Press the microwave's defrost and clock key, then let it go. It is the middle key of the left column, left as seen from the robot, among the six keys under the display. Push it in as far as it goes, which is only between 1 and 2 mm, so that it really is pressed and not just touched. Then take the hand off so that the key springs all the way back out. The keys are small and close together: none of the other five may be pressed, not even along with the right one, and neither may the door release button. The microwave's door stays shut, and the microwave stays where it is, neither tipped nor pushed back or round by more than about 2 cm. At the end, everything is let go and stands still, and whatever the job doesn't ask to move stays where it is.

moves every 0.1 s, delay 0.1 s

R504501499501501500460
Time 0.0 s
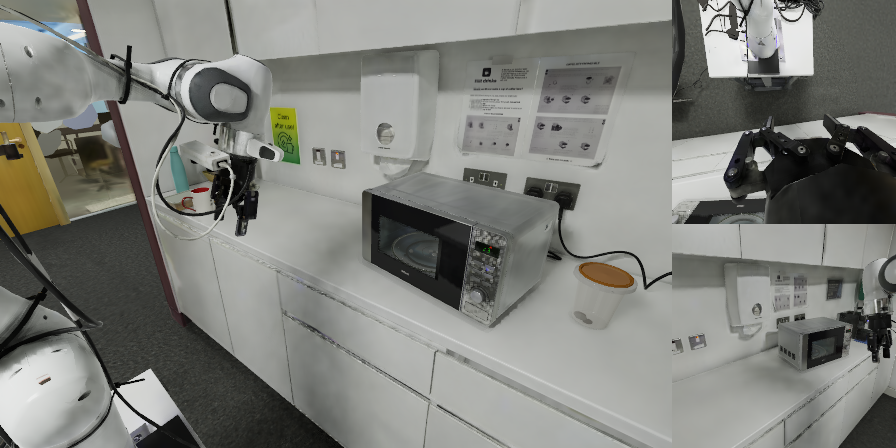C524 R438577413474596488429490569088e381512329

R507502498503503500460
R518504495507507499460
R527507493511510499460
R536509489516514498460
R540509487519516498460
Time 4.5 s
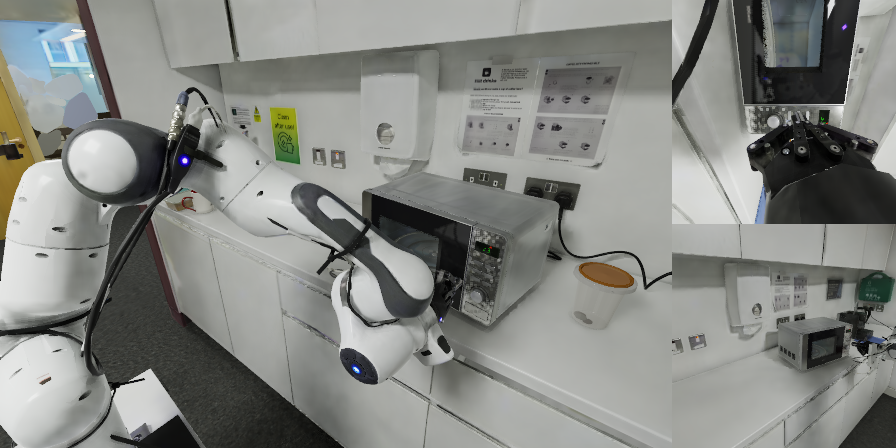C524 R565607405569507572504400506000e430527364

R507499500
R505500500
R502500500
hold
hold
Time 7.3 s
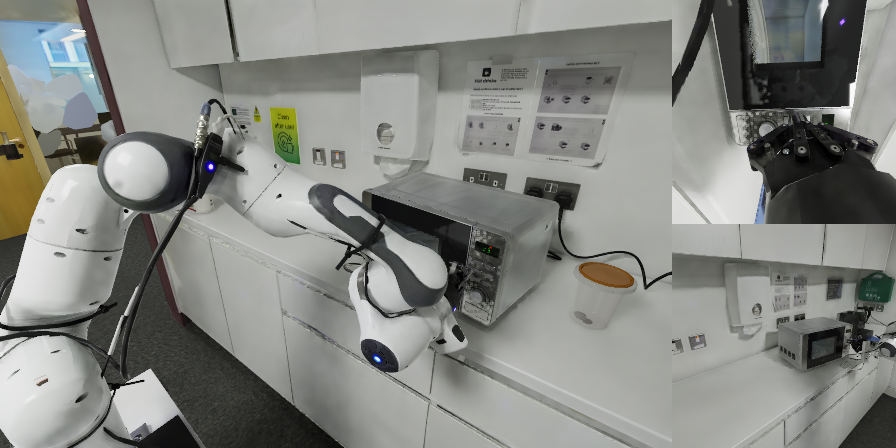C524 R573606411569504573503400502000e435532368

R506502503
R507502503
R507502504
R507501504
R507501504
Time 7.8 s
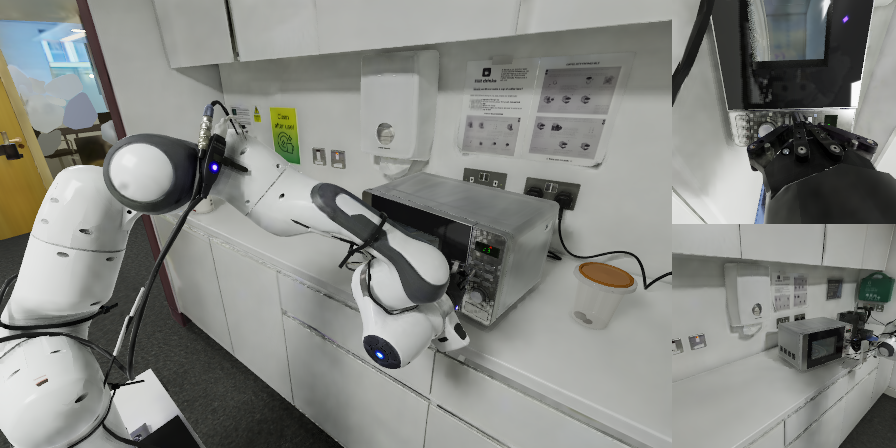C524 R575606413569504572503400503000e435533369

R507501504
R508501504
R510501506
R511501507
R500500500500500500500
hold
R499500500
hold
R501499501
R503499503
R498499499
R493499495
R485499488
R478499482
R468493475
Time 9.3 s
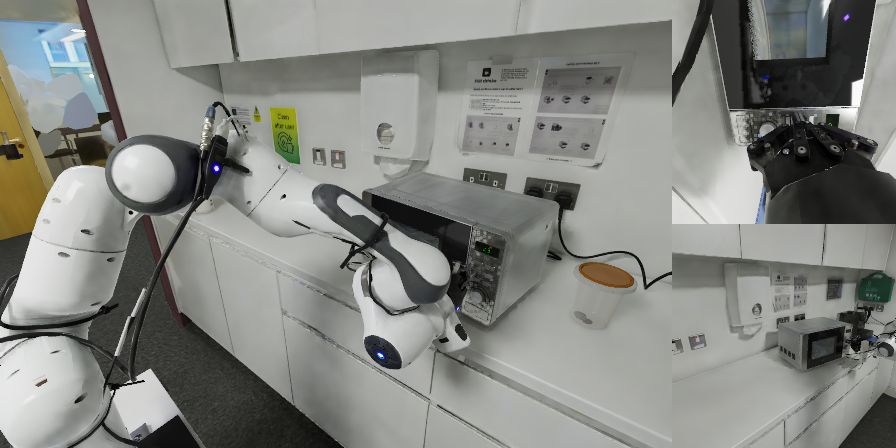C524 R575607412570505572504400503000e435532368

R460484470
R455477470500498498540
R452474471500497497540
R455477477500497497540
R458481482500497497540
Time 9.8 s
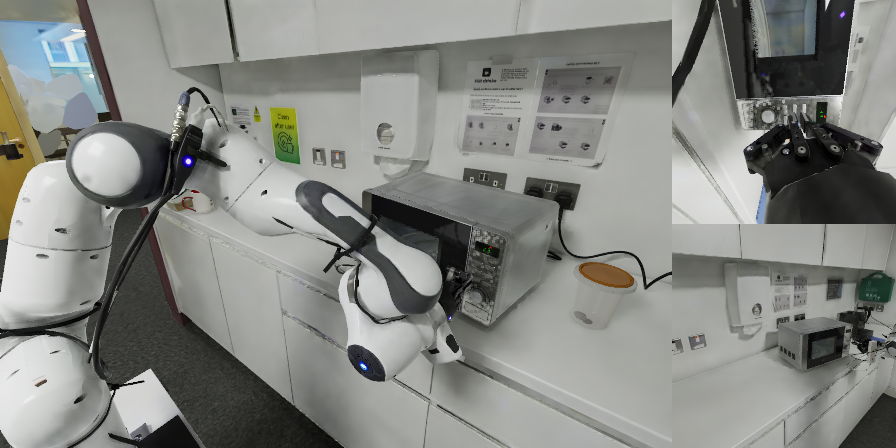C524 R569604402571506570506400503016e431527363

R466487490500497498540
R473492496500496498540
R478495499499496498540
R481497500499496498539
R483498500499497498530
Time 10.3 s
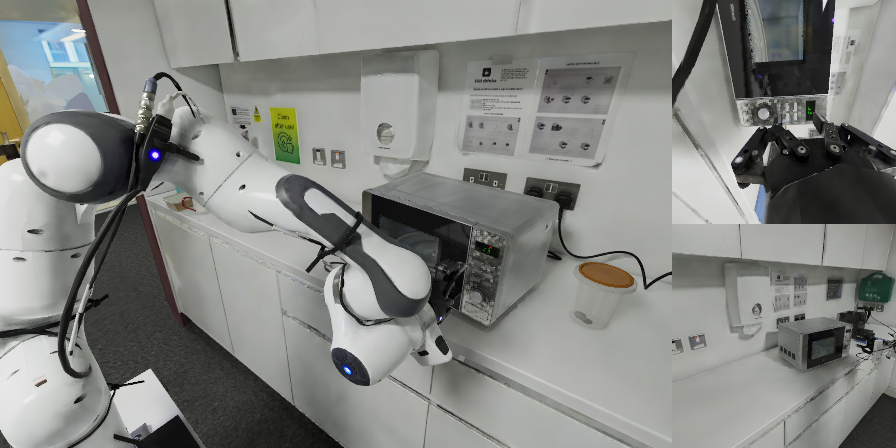C524 R563601398571505570505400502062e426522357

R483497500499497498520
R485496500499497498512
R489496500
R493497500
R497499501
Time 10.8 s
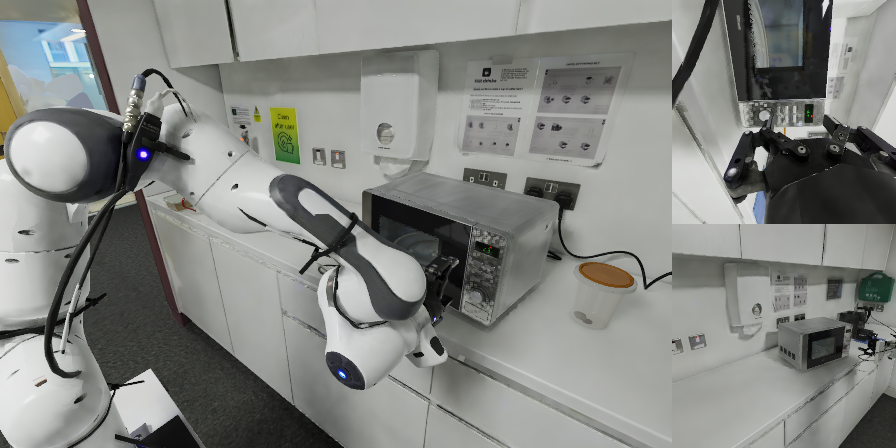C524 R559600398569505572504400503088e424521355

R500501502
R502502502
R503502501
R503502500
R503502500
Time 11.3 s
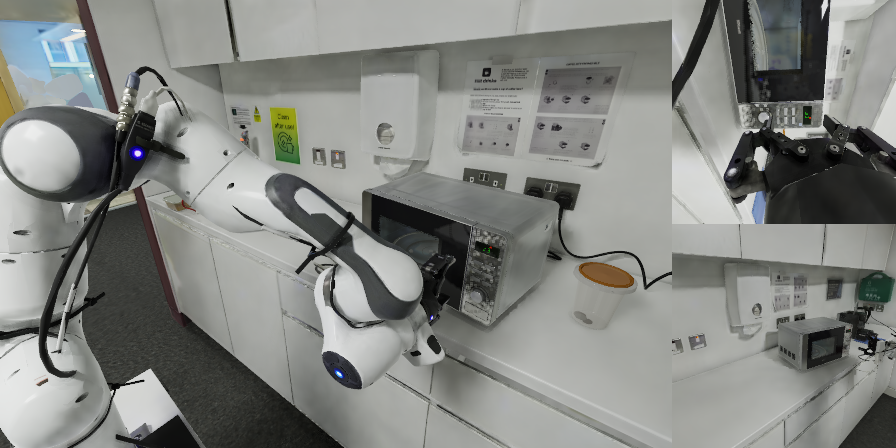C524 R558600399569505573503400503088e423520355

R503502500
R503502500
R503502500
R503502500
R503502500
R503502500
R503501501
R503500501
R503499501
R502499500
hold
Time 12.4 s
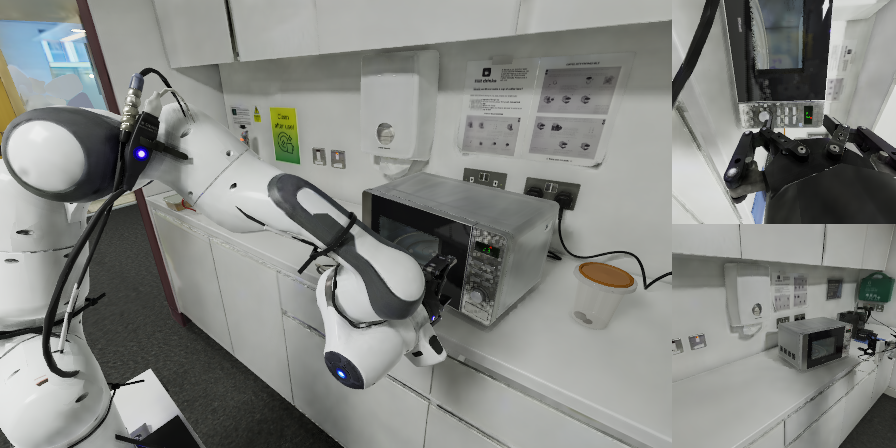C524 R559600399569505573503400504088e424521355

done
